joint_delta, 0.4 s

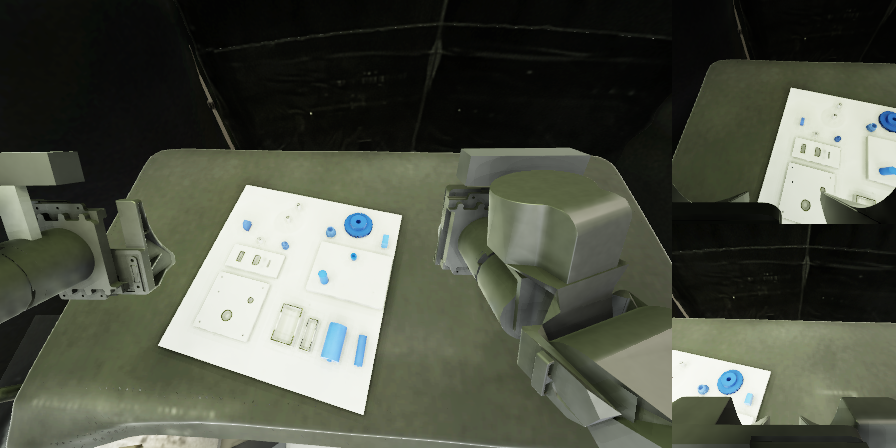R joints 18 76 60 -17 18 11, 382 -172 190, 86 -4 -51, -4 -100 1, 30. L joints -1 73 72 -42 -1 1, 335 249 216, 73 0 -69, -1 -100 -2, 73. Camera 189 -28 543, 51 5 -86, 1 -100 -5

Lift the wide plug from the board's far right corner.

R582613425733639545500
